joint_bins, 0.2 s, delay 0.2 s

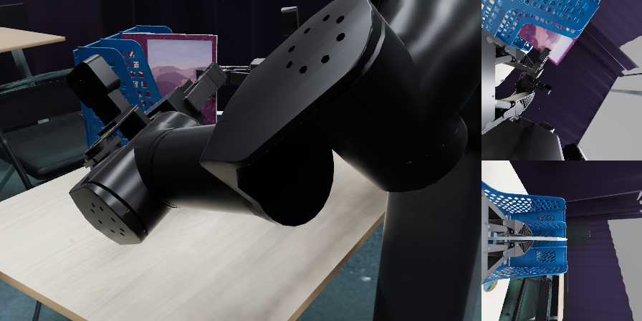R joints 9 -20 36 -118 -11 7 -14, 438 10 203, 90 44 -4, 44 -90 -5, 6. L joints 32 52 6 -111 73 11 -69, 290 195 255, 23 -95 23, -81 -5 59, 50. Camera -188 794 454, 52 -76 -39, -82 -57 0

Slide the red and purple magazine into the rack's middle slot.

128 128 128 130 126 127 128 0 128 128 128 128 128 128 128 134
